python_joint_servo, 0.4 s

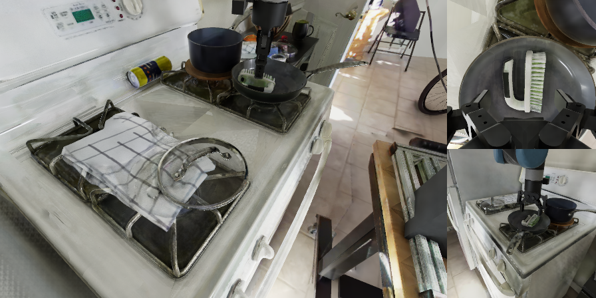R joints -195 -72 109 -127 -90 -38, 562 -8 104, 0 0 -100, 39 -92 0, 85. Camera 339 515 362, 37 -59 -71, -83 -56 3
arm.servo_j([-3.396, -1.259, 1.896, -2.211, -1.571, -0.656])
arm.gripper.move(0.085)

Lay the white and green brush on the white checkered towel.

arm.servo_j([-3.391, -1.203, 1.910, -2.278, -1.571, -0.641])
